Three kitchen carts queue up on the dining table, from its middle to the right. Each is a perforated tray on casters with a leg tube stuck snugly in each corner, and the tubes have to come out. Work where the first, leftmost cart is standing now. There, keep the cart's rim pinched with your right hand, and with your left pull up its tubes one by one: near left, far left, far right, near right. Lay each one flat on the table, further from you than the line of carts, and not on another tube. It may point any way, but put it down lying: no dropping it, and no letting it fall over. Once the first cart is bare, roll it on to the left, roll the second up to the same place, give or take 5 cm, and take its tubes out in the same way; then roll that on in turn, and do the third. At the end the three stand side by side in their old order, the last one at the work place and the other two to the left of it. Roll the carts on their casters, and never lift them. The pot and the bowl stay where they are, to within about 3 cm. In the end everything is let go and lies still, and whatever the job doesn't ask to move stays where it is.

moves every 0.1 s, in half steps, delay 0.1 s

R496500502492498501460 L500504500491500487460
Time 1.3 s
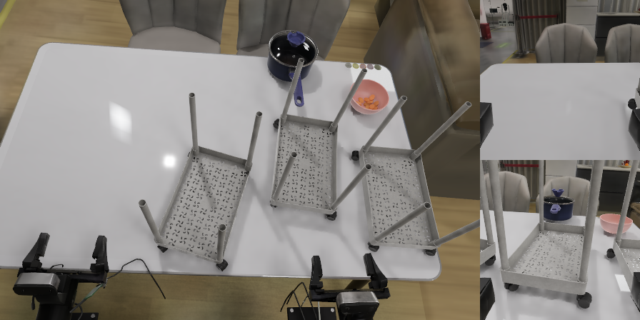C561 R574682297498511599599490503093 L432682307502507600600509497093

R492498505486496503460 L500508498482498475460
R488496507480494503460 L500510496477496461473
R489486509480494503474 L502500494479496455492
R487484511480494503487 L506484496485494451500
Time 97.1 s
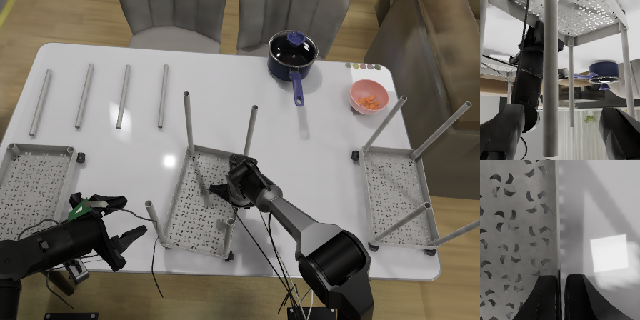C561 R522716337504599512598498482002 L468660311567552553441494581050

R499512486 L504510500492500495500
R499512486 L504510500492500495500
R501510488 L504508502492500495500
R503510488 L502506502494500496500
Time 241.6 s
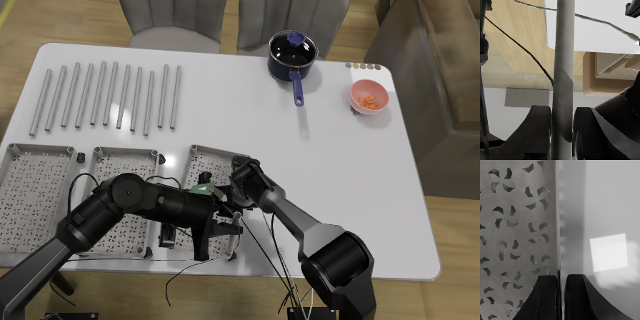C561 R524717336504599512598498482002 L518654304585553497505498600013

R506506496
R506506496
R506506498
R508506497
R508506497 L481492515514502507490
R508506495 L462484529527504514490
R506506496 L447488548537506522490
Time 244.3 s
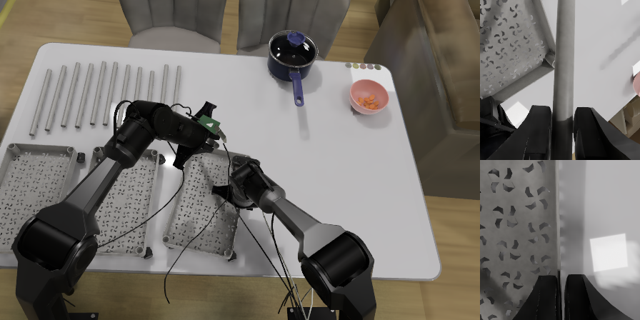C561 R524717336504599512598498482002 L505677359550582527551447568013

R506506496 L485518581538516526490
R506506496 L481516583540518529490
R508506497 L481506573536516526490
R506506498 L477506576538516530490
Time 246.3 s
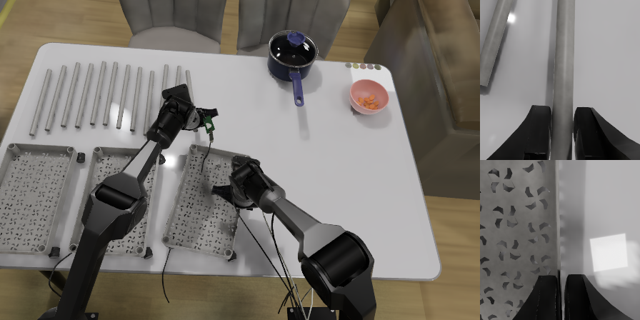C561 R524717336504599512598498482002 L489716399510588546597482513013

R506506498 L475438546531514522490
R508506497 L475438544529512522490
R506506498 L475436542529512520490
R506506498 L477434542529512520490
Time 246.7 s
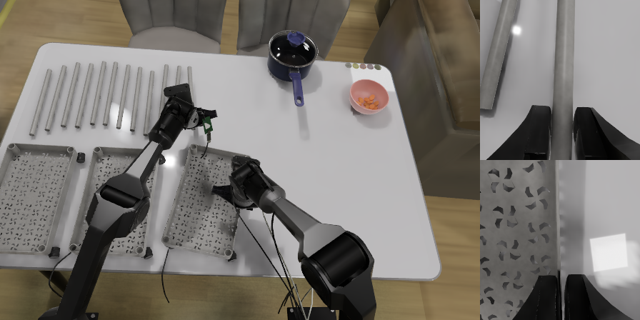C561 R524717336504599512598498482002 L487718402507587549599488507013

R508506497 L477434540529512520490
R506506498 L477432540529510520490
R506506498 L480428537529508516490
R508506497 L484424533527506512490
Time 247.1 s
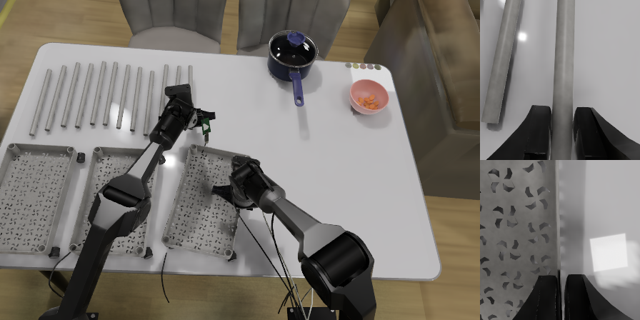C561 R524717336504599512598498482002 L485721404504587550600493503013

R508506497 L484420531527506510490
R506506498 L486420531527506508490
R506506496 L486420529525506508490
R506506498 L486420529525506508490
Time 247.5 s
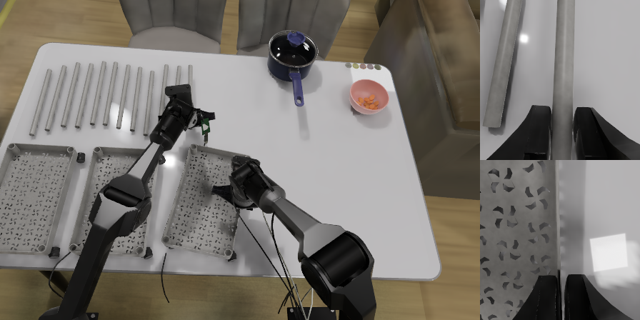C561 R524717336504599512598498482002 L485721405504586551600495502013

R506506498 L488426525523504509490
R508506497 L491444519518502505490
R508506497 L495466512512502503490
R506506498 L498490504
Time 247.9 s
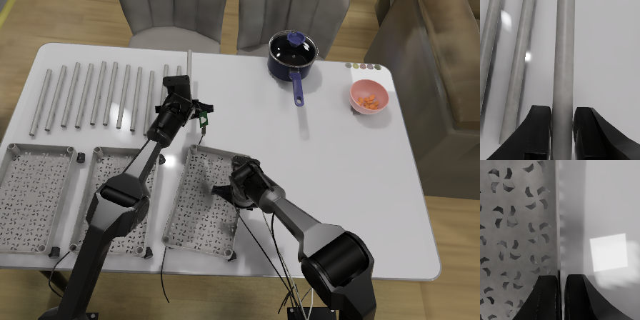C561 R524717336504599512598498482002 L483712409503581559600497499013

R506506496 L500506500
R506506498 L500510498
R508506497 L500506498
R508506495 L500506498
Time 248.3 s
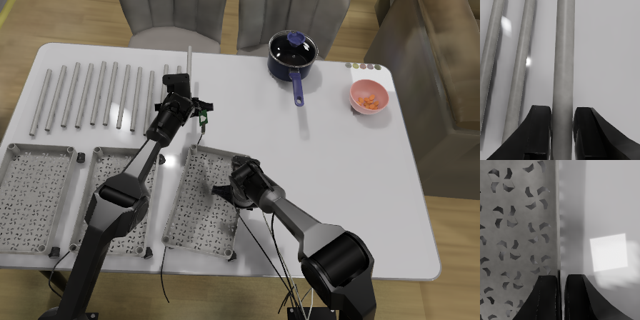C561 R524717336504599512598498482002 L483711409502580560600498499013

R506506498
R506506498
R506506498
R508506497
R508506497 L500520500496500500490
R508506497 L500542498492498503490
R506506498 L498568494488498505490
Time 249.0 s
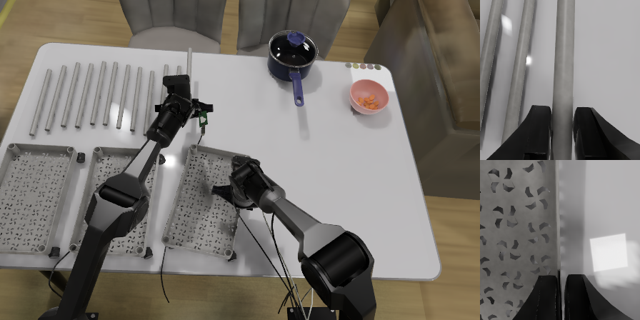C561 R524717336504599512598498482002 L483712409502580560600498499013

R506506496 L495590488482498507490
R508506497 L493590486482498507490
R508506497 L493582484482500507490
R508506497 L495558488488500505490
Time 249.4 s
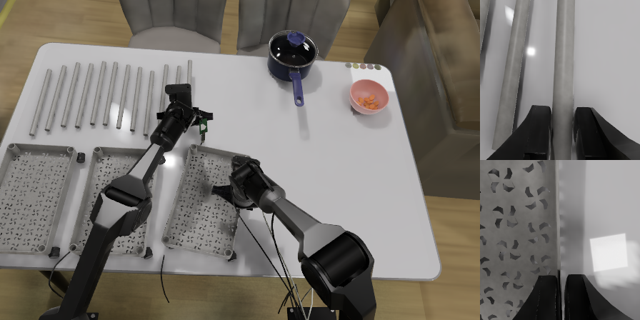C561 R524717336504599512598498482002 L482724408500584555600501499013

R506506496 L495538490490500503490
R506506496 L497524490492498503490
R508506497 L497518492494498500490
R508506497498500498532 L497514490494498500514
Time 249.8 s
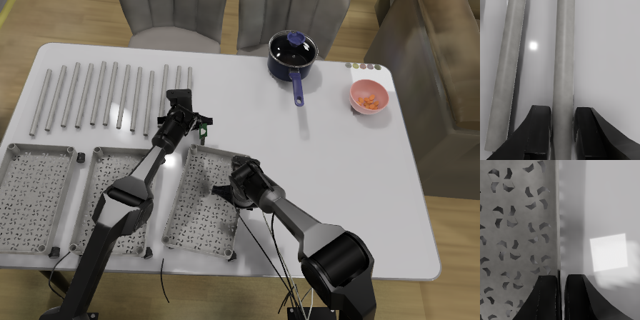C561 R524717336504599512598498482002 L482728407499585553600502499013

R506506498498500498532 L497514492494498500509
R504498504502500498522 L499510492496498500505
R497486516508500501500 L500508494
R495486516508500503500 L500508494
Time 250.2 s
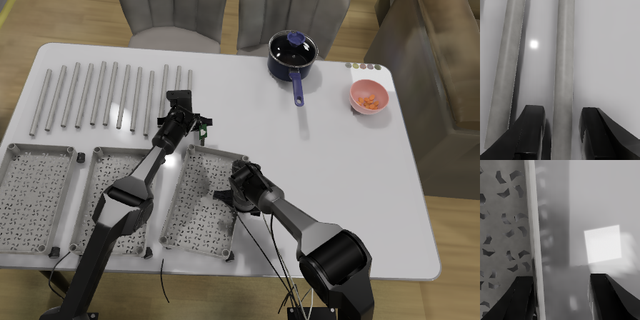C561 R526719333507600507598495481033 L482729407499585552600502499022

R497486516508498503500 L498506496
R497486518508498501500 L498506496
R497474516510498501500 L498498494
R497460514512500501500 L499488492502500502500
R497442514516500501500 L499474484506500502500
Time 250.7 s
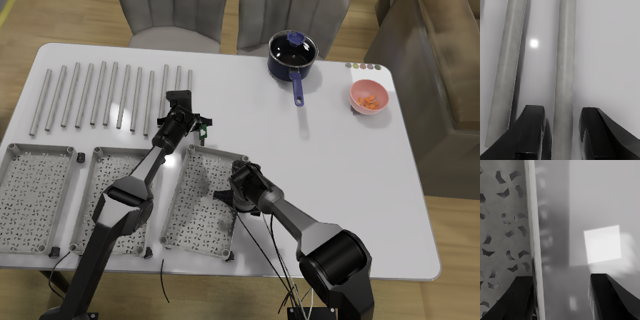C561 R526719333507600507598494482034 L481729406498586551600502499022

R497426514520500501500 L501458484514500501500
R505412512524500500505 L501438482520502499509
R511406509526500500505 L499424478524504498509
R524410500524500500512 L490416475524504498516
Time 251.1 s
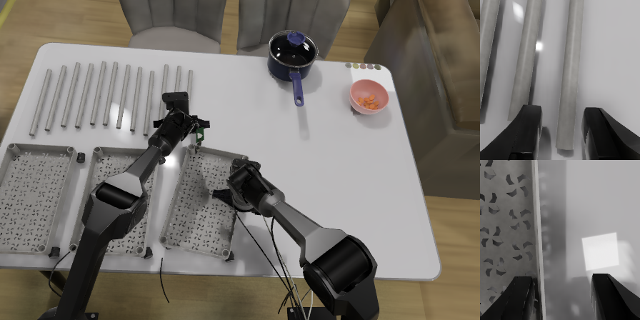C561 R526713333509599512598493482037 L479723402496584555600504501028

R534416492522502501510 L482414471524504498512
R541424487518502503514 L478418469522504501517
R543428485518502503510 L476422469520504501512
R536442494516502503500 L485444481514504501506
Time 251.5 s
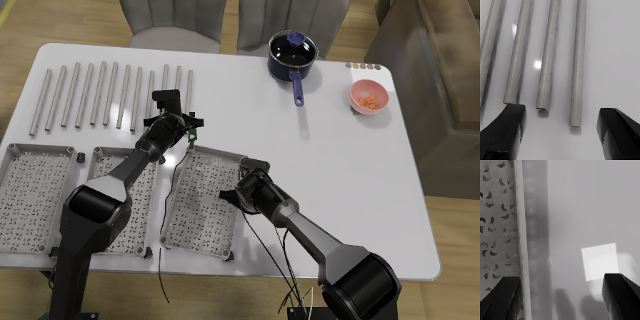C561 R530704329509598519598494482054 L475709397497577564600503501049

R536448496516502503508 L483452483512504501512
R536452498514502503508 L481460483512504501512
R536454498514500503500 L481464481510504501506
R528460504514500501500 L485472491508504501500
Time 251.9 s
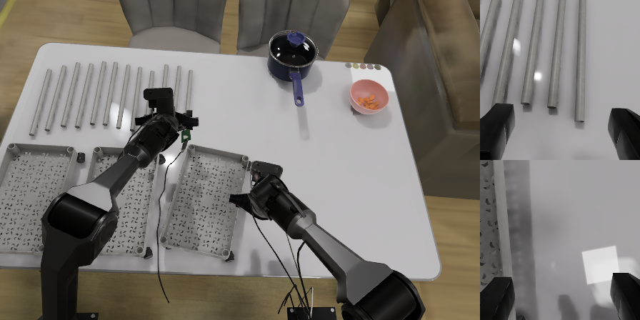C561 R536698325509597522598495480064 L472700393497572569600503500063

R524464504514500501500 L490480493508502501500
R520466507512500501500 L490486495506502502500
R520468507512500501500 L492488495506502502500
R519470509512500501500 L492490497
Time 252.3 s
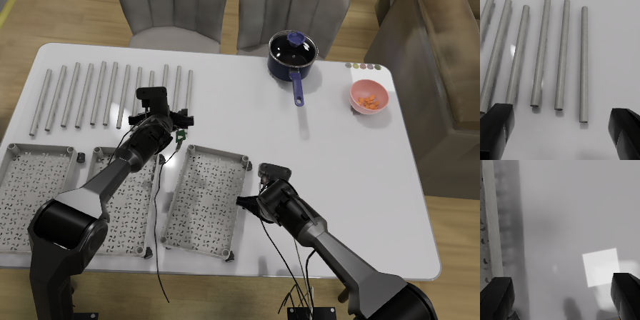C561 R539696323509597524598496479064 L470695391498570572600503501064

R519472509512498501500 L494494498
R517472509512498501500 L494496498504504502500
R517472509512498501500 L494496498
R515472511510498501500 L494498500
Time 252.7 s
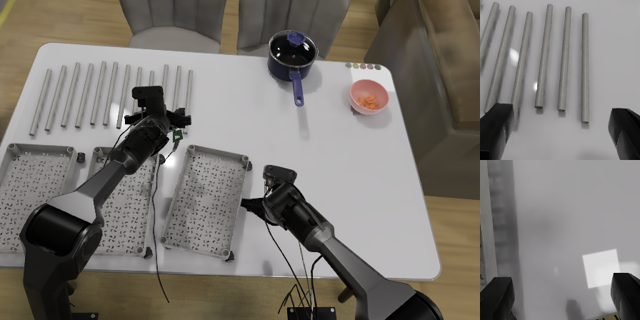C561 R541694322509597525598496479064 L469692389498568573600503500064

R513476513510498499500 L496502502
R509478515510498499500 L500508504
R507480516510500501500 L502512504
R505480516508500501500 L504514506
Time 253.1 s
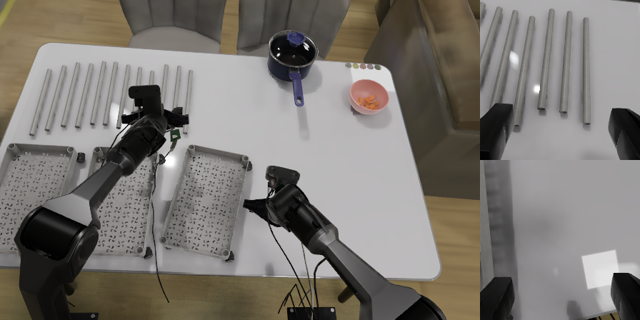C561 R542694321509596525598496479064 L468690389498567574600502501064

R505480516508500501500 L504514506
R503482516508498501500 L504512506
R499486514508498501500 L502512506
R497490510 L502512504
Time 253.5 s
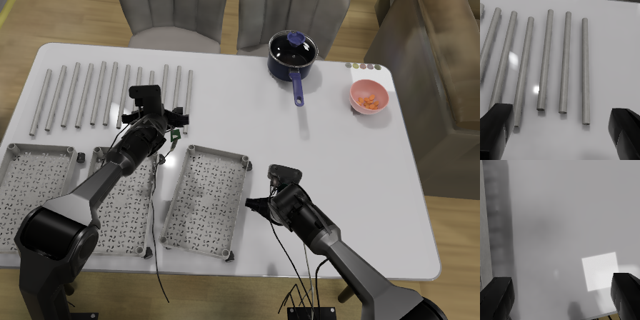C561 R543692322509596527598496479064 L468690389498567574600503500064

R497494508 L500510504
R496496506 L500506502
R496498504
hold
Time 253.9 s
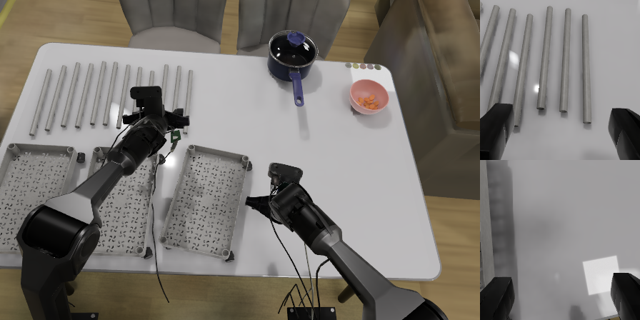C561 R543692323509595528598497479064 L468691389498568574600503499064

hold
hold
hold
hold
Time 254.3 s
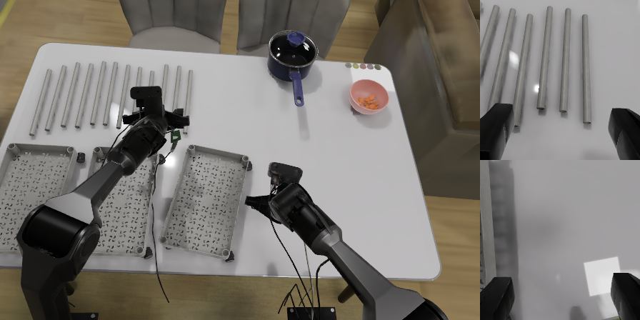C561 R543692323509595529598497480064 L468691389498568574600503499064

hold
hold
hold
hold
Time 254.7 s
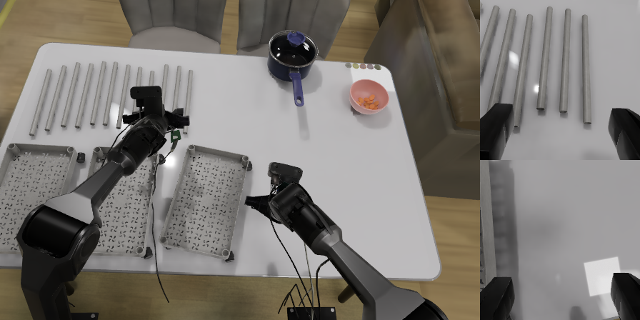C561 R543692323509595529598497480064 L468691390498567574600503499064

hold
hold
hold
hold
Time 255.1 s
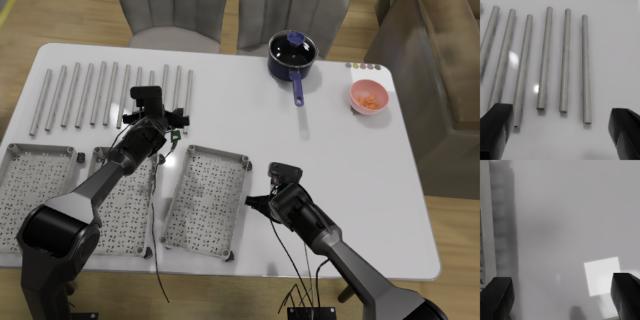C561 R543692323509595529598497480064 L468691390498567574600503499064

hold
hold
hold
hold
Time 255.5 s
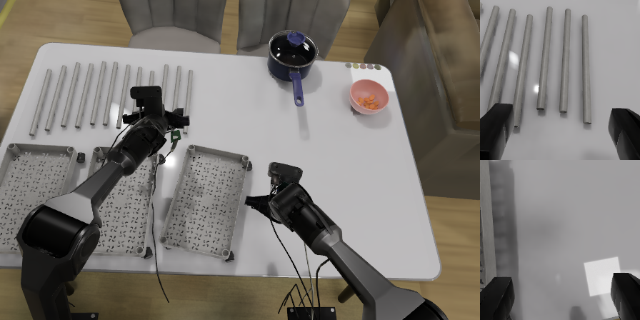C561 R543692323509595529598497480064 L468691390498567574600503499064

done
